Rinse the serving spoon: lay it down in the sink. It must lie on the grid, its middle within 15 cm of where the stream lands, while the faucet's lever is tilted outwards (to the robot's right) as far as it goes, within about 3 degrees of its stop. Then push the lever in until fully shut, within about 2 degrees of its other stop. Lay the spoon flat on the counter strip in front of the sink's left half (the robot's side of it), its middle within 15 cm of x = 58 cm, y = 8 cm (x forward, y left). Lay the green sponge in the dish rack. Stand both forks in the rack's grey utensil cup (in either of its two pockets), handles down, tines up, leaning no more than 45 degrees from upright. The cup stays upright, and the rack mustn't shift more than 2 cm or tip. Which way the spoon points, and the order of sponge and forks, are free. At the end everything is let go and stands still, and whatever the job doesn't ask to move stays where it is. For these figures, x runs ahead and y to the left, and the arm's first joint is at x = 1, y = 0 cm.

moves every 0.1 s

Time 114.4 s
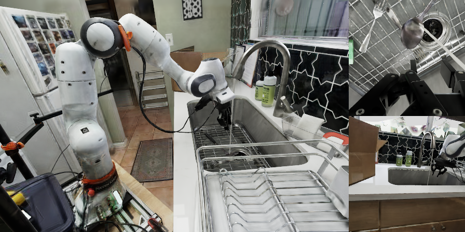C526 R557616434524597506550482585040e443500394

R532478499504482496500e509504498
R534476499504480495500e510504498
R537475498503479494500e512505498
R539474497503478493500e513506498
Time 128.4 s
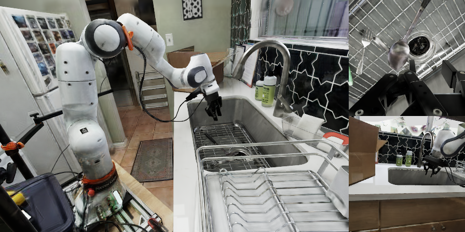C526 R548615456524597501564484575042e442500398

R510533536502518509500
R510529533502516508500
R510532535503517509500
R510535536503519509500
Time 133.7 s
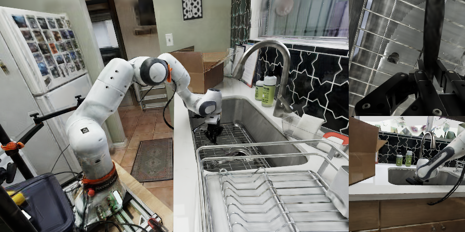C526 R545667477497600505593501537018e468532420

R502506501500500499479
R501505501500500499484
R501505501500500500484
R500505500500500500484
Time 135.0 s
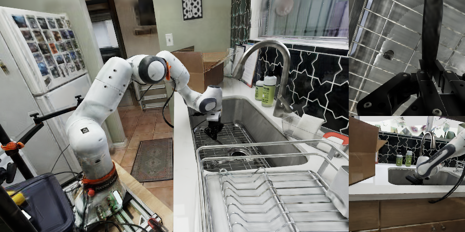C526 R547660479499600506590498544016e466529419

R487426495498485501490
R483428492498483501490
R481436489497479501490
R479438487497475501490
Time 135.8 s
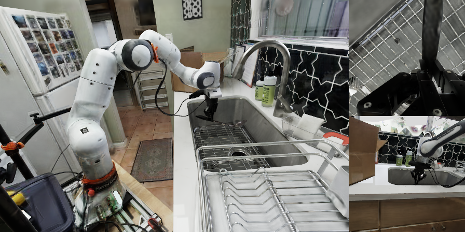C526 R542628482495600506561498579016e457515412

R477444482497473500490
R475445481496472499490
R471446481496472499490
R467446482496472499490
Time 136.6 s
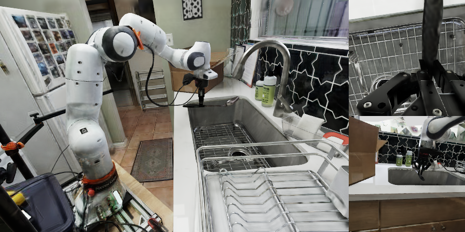C526 R528604483493600505513496599016e446504404

R487483477495495498490
R492489478495498499490
R494491479495499499490
R495490481496499499490
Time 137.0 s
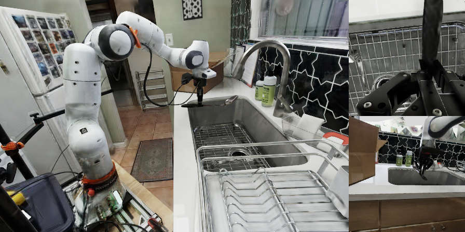C526 R527603481493600503510498599016e444503403

R495489484497499499490
R495490489
R496493494
R498498498
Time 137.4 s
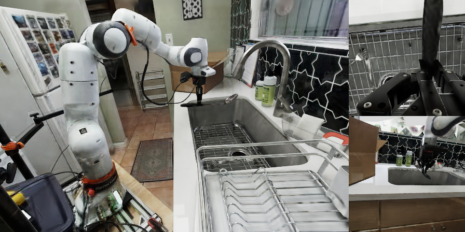C526 R526600477494600501509500600016e442501401

hold
R501503502
R502503502
R503502503
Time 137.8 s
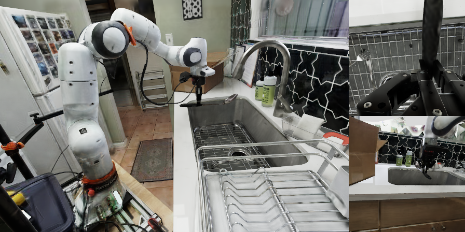C526 R525600477494600500509500600016e441501401

R503502503
R503502503
R503502503
R503501503
R503501503
R503500503
R504500503
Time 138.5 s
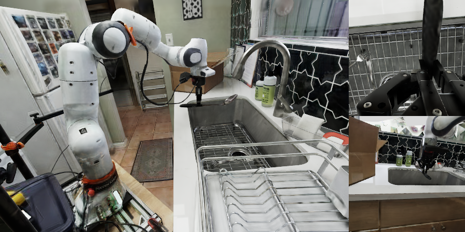C526 R525601477494600500509500600016e442501401

R503499503
R503499503
R502500502
hold
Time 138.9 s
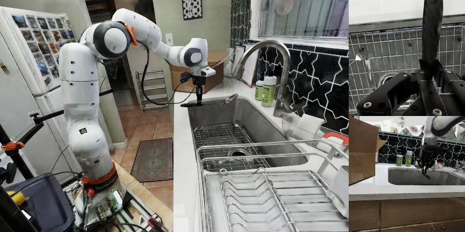C526 R526600477494600501509500600016e442501401

hold
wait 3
R493496500500494500490
R486492500500487500490
R479488500500479500490
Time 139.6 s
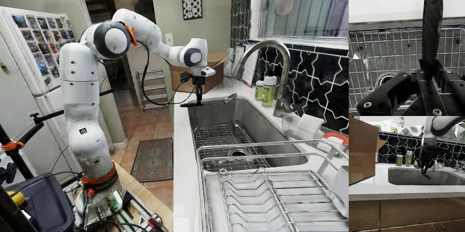C526 R525601478494600501506500600016e442501401

R473483498499474500490
R469481494499472500490
R465480491498471500490
R462482488498471500490
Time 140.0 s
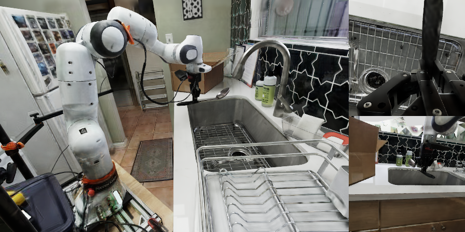C526 R519596481494600500477498597016e439500400

R460483487498471500490
R459486487498471500490
R458488487498470500490
R462492487498470500490
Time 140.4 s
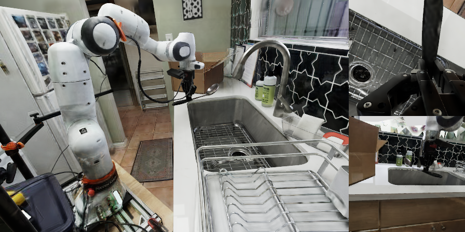C526 R512593482494600499454498589016e434497398

R465495487498470500490
R471497487498471500490
R475499487498471499490
R479500488498471499490
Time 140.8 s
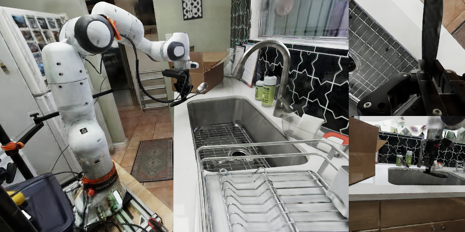C526 R504592482495600497428498569016e430496396

R482501488498470499490
R484502489499470499490
R486503490499470499490
R488505491500470499490
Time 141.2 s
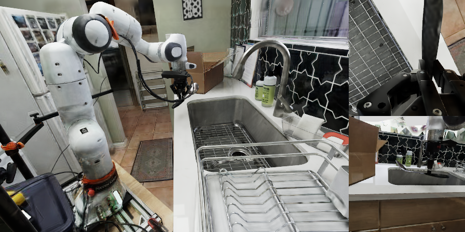C526 R501593481495600495411498546016e428495396

R489507492500470498490
R489512492500470498490
R488516492500471498490
R489526492500475498490
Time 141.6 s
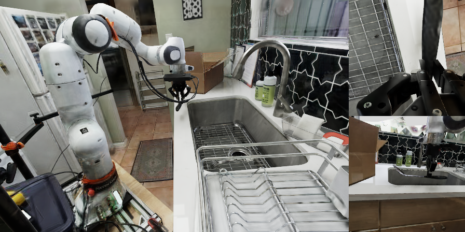C526 R499597481497600494402498519016e428495396

R490535492500479498490
R493537492500486499490
R494536493499491499490
R496528495499495499490
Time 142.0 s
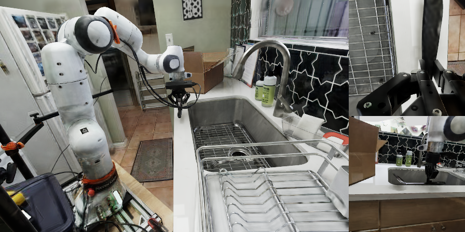C526 R498607480498600494400499507016e429496397

R497520496500496499490
R497511497500497499490
R497505496
R498502496500498499519
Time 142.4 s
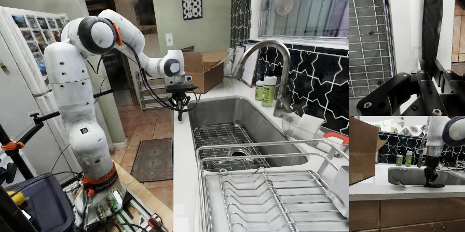C526 R498611480498600494400498506016e430496398

R498501496500498499519
R497501496500498499519
R497501496500498499511
R497501496
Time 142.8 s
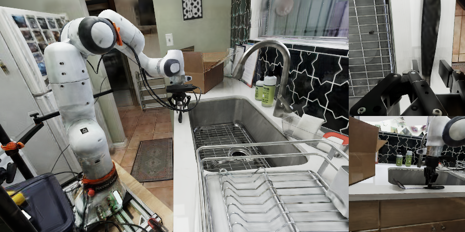C526 R497611480498600494400499505035e430496398

R497501495
R498500495
R499498496
R500498497
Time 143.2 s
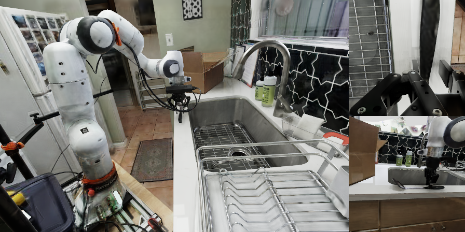C526 R497612479499600494400499504035e430496397

R500498499
hold
hold
R502483497500501500500
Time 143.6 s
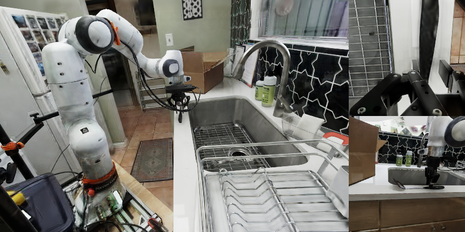C526 R497611479499600494400500504035e429496396

R505465493499503500500
R512452478499509501500
R518444465498514502500
R515458470498513503500
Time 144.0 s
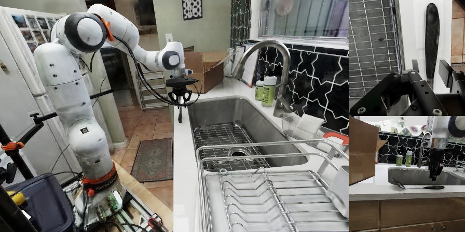C526 R501599472501600493401502510035e425494393

R507475482499510504500
R499491496500506504500
R495499504500504504500
R494501506500504504500
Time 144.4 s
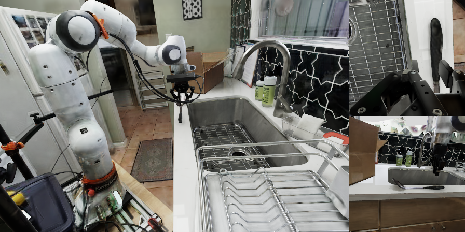C526 R504595468501600493401502514035e423493390

R494501506500504504500
R496501506500503504500
R500500505500502503500
R503500504
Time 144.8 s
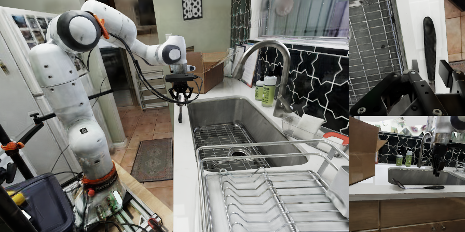C526 R501595469498600493401499517035e423493391

R504500502
R503501501
hold
hold
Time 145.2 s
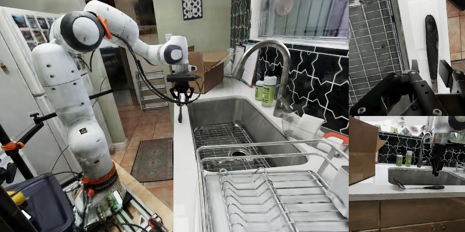C526 R503595470497600493402498518035e425494391

hold
R499499499
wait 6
R507492488500505500500
R515486477499510501500
R518483473499512501500
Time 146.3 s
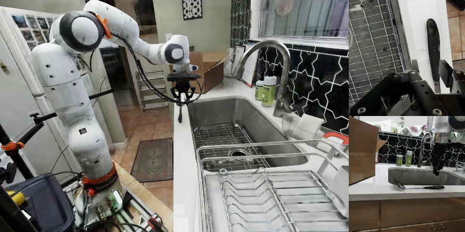C526 R505594467496600492403498522035e425494391

R522485467499514501500
R522489464499515501500
R522493462499517501500
R516496471499513501500
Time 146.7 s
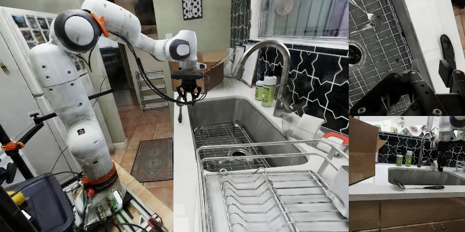C526 R512590456494599491407497536035e425493389

R514502471499513501500
R514507469499513501500
R516511464499514501500
R512512470499511501500
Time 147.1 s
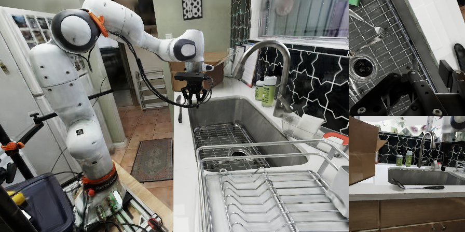C526 R517591446491599491412497547035e426493387

R511518469499511501500
R510523469499511501500
R512528466499512501500
R511525473500509500500
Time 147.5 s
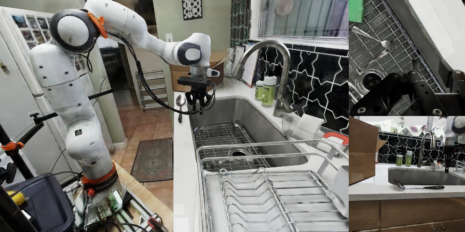C526 R520595436488599490418495556035e427493386

R513529474500509499500
R512532473500509499500
R513536470500509499500
R511530476500507499500
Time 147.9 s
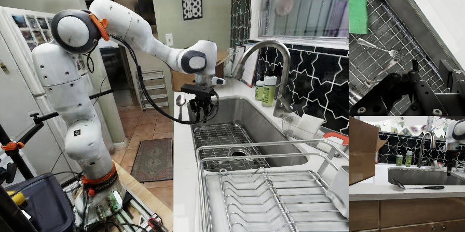C526 R522602428486599491422495562035e429494386

R511532476500507498500
R510534475499507498500
R510539472499507498500
R508533476499506499500
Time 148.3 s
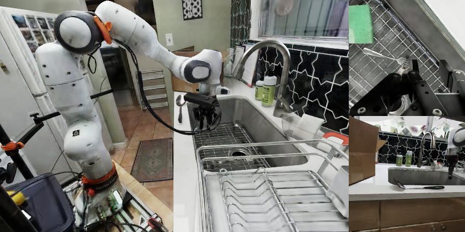C526 R525611419485599492427495568035e432495386

R509535475499506499500
R510536474499506498500
R511540471499506498500
R508534477499505498500
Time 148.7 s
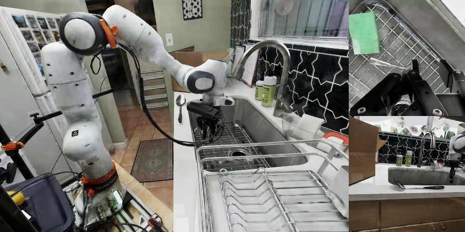C526 R527620412484598492432494573035e437496386

R509536476499505499500
R510537476499505499500
R512541473498506498500
R510535478499505498500
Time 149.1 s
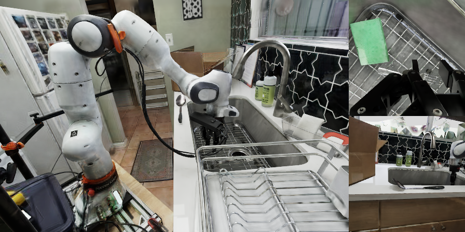C526 R529629405483598493436495577035e442498386

R512537478498506499500
R514539479498508499500
R517542477498509499500
R516535482499508499500
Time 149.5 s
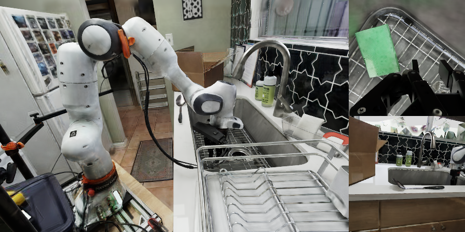C526 R531638398482598492442495581035e449501386

R523537488499511499500
R529538493498514499500
R533540495498515500500
R537532508498516500500
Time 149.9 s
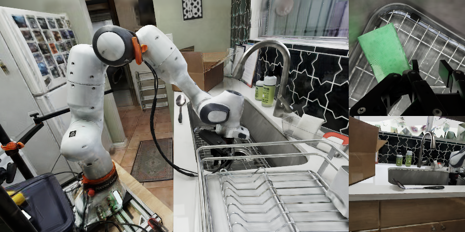C526 R536647395480598494453496588035e457506388

R541524520498516500500
R542516530497516500500
R537506538497515501500
R533499543497513502500
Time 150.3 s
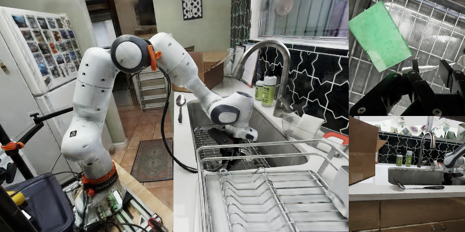C526 R546650403479598496468497595035e465513391

R530495545498512502500
R523497533498509502500
R523498532498509501500
R523500533498509501500
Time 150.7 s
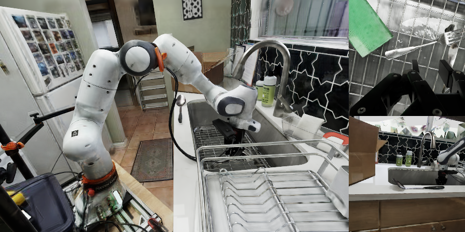C526 R553647414478597497477497597035e468517395

R524500535497510502500
R521502532497508502500
R520507528498507501500
R517512524498506501500
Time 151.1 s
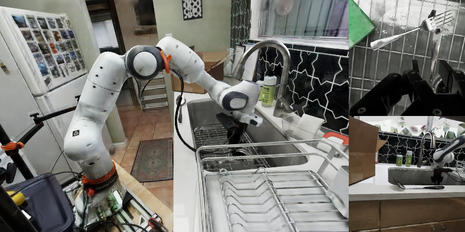C526 R558645423477597498485498599035e471521398

R515514520498506501500
R513514517498505501500
R512513515498504501500
R510511513498503501500
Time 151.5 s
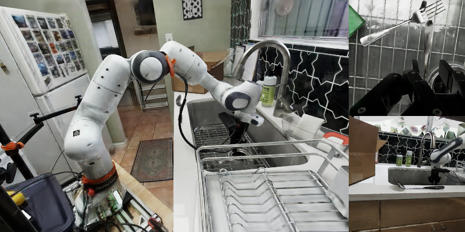C526 R561647428476597499489498599035e474526400

R509510512498503501500
R508509511498503500500
R507509511498503500500
R506509510
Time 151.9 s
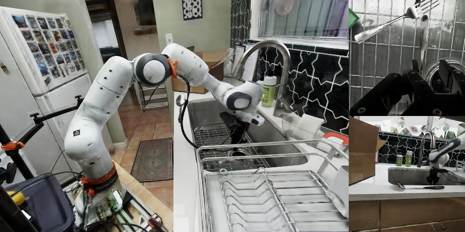C526 R563648430476597499491499600035e475528402

R504508508
R503507506
R502506504
R502506503
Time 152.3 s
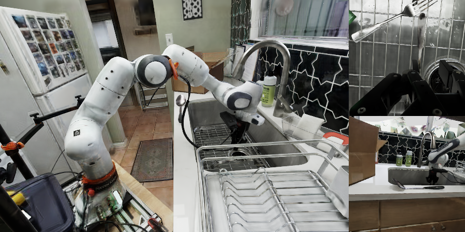C526 R563648431476597499492499600035e476529402

R502506503
R501506502
R501504501
R501502499
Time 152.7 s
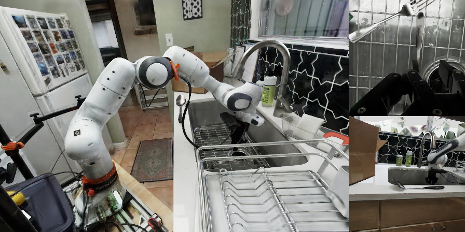C526 R563650432475597498493500600035e476531403

R501500498
R501499498
R500498499
hold
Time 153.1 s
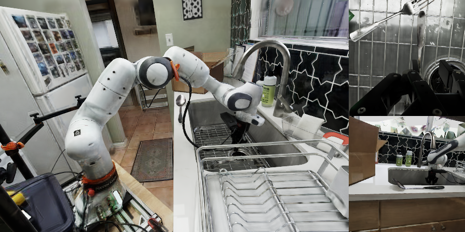C526 R564650432476597498493500600035e477531403

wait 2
R502514498500501500494
R505527497500503500494
R507540496500504500500
R511548496500504499500
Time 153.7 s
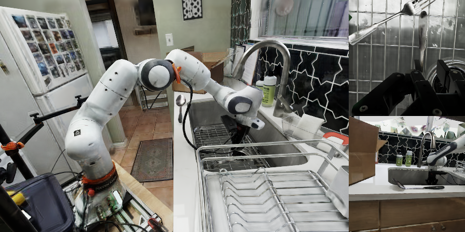C526 R563656431474597498495501600028e478534404

R512546498501503498500
R512539499
R510527500
R510517501
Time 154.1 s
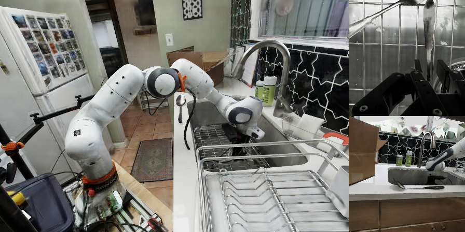C526 R564666430474596498497501600028e481541405

R509509501
R508504501
R507503500501500498471
R507503500501500498471
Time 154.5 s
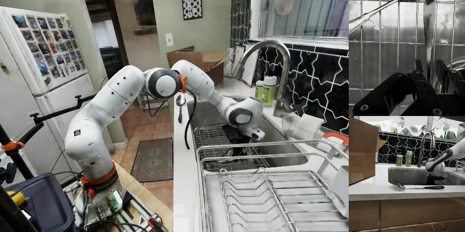C526 R565668431474597498497501600021e482542405

R506503500501500498474
R506503500501500499484
R505503499501500499493
R504503500
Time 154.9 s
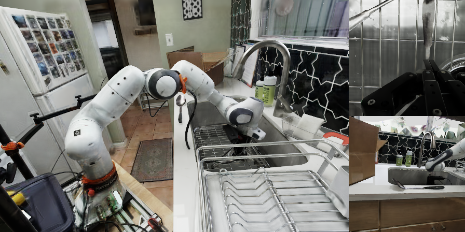C526 R566668430475597498497501600004e482542405

R502503500
R501503501
R500503501
R500503501
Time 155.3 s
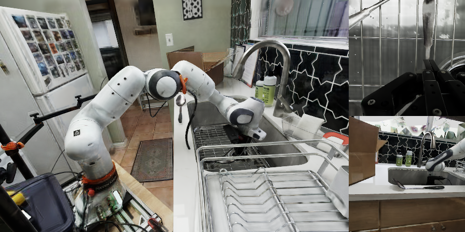C526 R566668430475597499497500600004e482543404

R499503501
R499503501
R499486499500500499496
R499470497
R499448488500500495496
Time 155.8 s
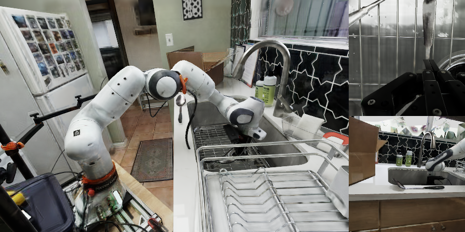C526 R567667431476597500497500600004e482541404

R499427480499501492496
R495434479499501493496
R489430467498501490496
R485431459498501487496
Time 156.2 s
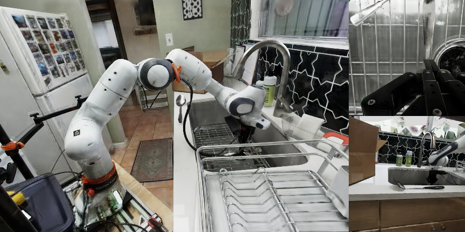C526 R572651427486599501499499600004e477531401

R484430448498501483496
R480444458498501488496
R477443456498501487496
R479440456498501488496
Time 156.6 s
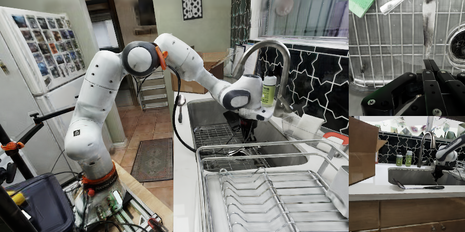C526 R574636415502600500501500600004e467517397

R482433452498501487496
R484426451499500489496
R482442465500500493496
R482441467500500494496
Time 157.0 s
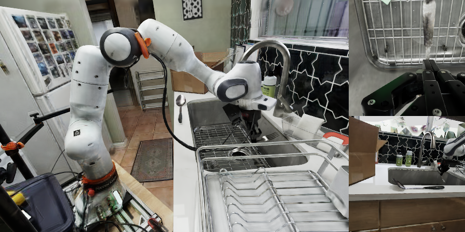C526 R576619403514599499503501600004e458507391

R485440468500499496496
R489433463500499497496
R490426460500499498496
R491421458
